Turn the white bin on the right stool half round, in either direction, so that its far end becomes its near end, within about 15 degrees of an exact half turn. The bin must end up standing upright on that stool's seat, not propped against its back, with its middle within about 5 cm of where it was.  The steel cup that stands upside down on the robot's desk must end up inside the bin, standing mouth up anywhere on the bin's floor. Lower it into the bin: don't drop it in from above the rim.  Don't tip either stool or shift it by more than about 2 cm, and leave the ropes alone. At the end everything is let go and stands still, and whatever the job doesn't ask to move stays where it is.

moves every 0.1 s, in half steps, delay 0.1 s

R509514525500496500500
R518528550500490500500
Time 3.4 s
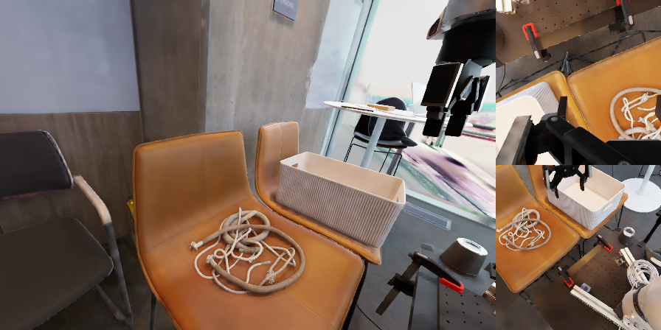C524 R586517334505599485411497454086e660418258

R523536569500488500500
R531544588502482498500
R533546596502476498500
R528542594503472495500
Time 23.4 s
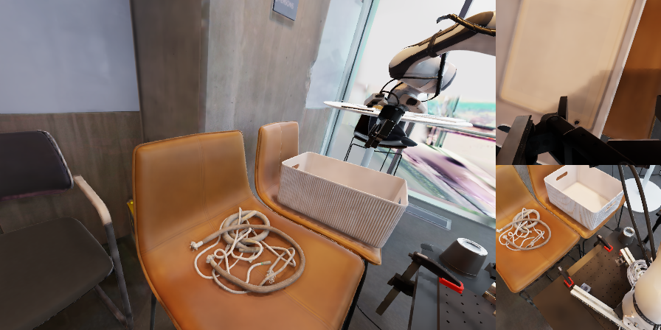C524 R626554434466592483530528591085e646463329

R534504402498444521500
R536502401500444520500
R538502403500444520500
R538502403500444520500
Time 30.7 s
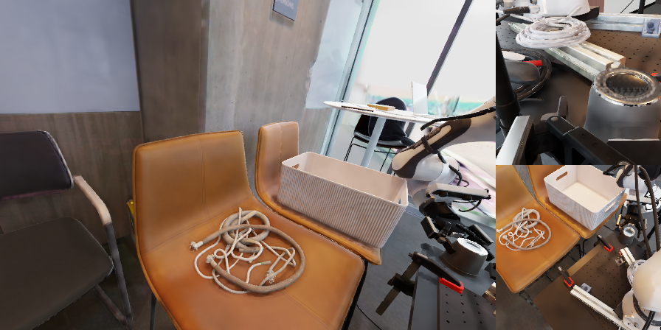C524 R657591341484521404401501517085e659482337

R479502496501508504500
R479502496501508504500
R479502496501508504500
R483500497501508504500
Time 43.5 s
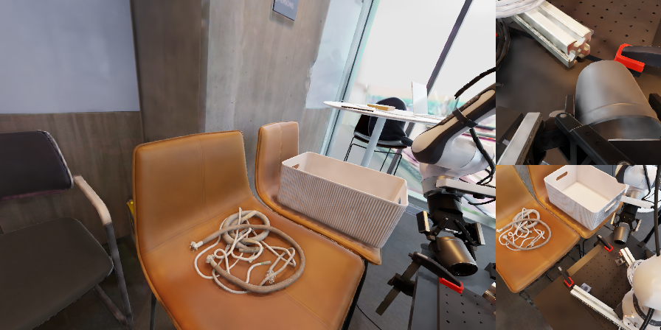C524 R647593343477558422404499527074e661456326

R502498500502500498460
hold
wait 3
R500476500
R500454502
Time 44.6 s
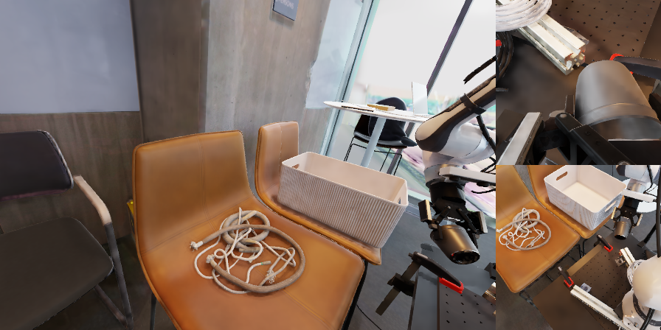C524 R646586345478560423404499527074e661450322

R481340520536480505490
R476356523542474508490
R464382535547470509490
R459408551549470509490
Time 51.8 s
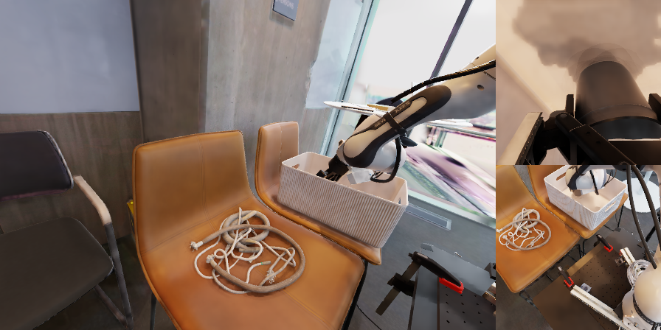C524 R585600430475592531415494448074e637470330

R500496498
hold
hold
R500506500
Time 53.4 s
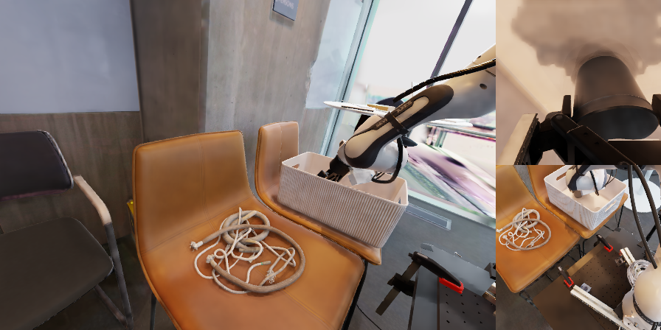C524 R585600429475592530415494448079e638470330

hold
R500504498
R500504498
R500504498
R500504500
R500504500
hold
R503488495
R508470490
R517434481
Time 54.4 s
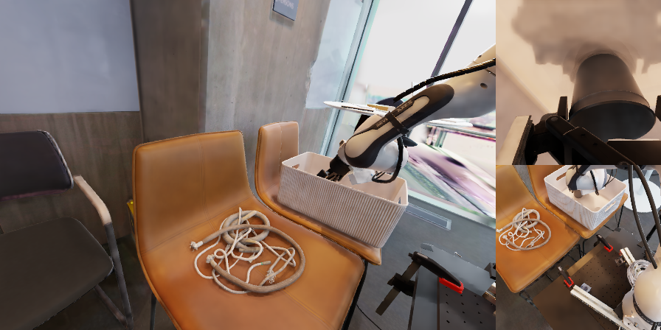C524 R585599429475592530415494448086e638468329

R523400471
R528372466
R531358459
R530354456
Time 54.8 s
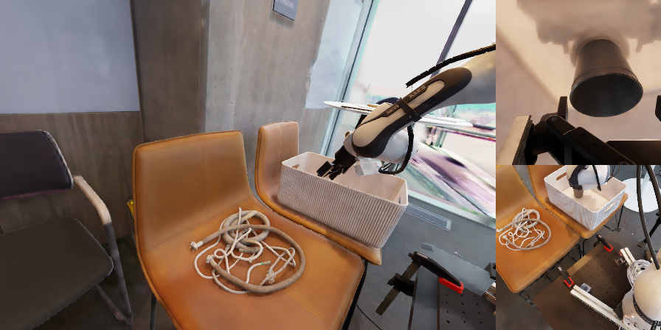C524 R587587428474591532415494448086e640460325

R530356454493500497500
R528358454493500497500
R526360456494500499500
R520400464494502499500
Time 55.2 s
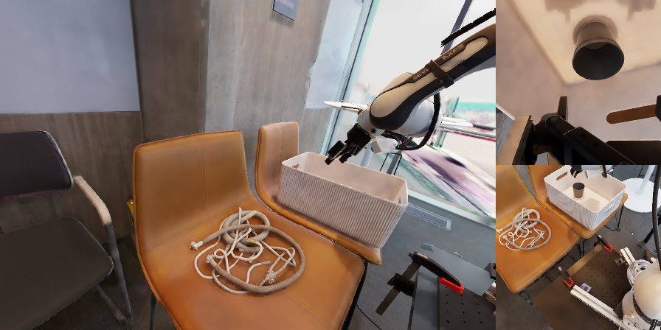C524 R590566425475591532416495446086e644446316

R515442471494502501500
R508478476494504501500
R503500483492504502500
R500504488494504501500
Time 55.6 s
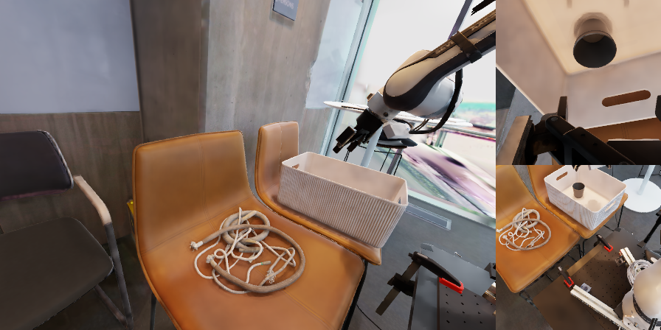C524 R592556422475592532416496446086e646439310

R499500494494504503500
R497496496496504503500
R498494498
R498494500
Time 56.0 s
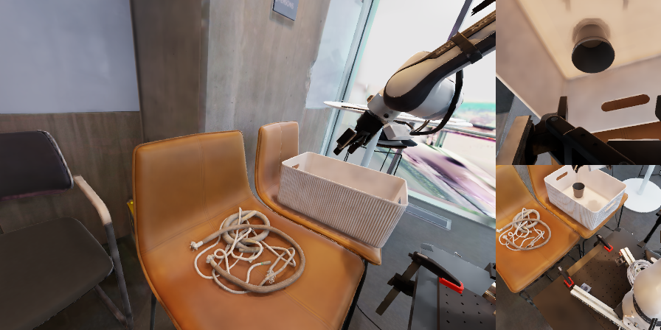C524 R592557421475592530415495447086e646439310

R496494501
R496494501
R496496503
R498500502
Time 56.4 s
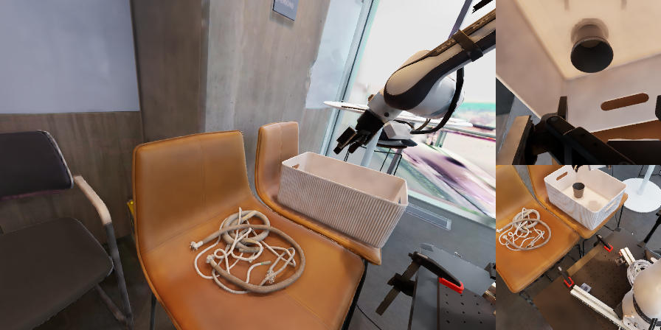C524 R592557421475592530415494448086e646439309

hold
hold
hold
hold
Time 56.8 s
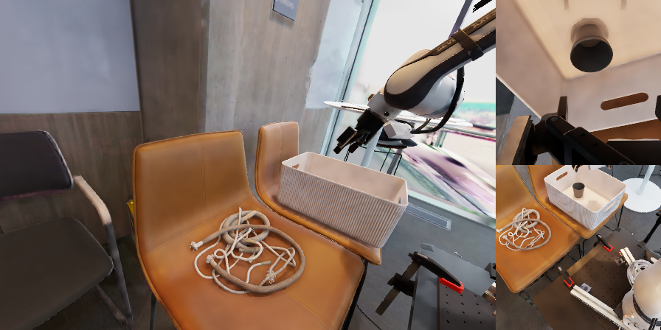C524 R592556421475592530415494448086e646439309

hold
hold
hold
hold
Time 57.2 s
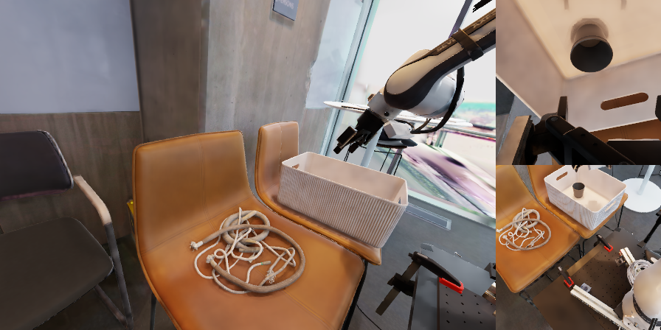C524 R592556421475592530415494448086e646439309

hold
hold
hold
hold
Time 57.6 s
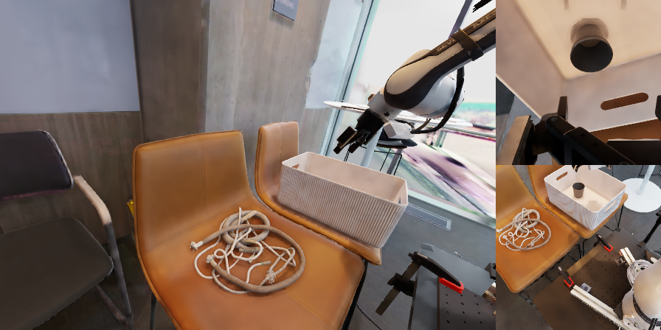C524 R592556421475592530415494448086e646439309

done
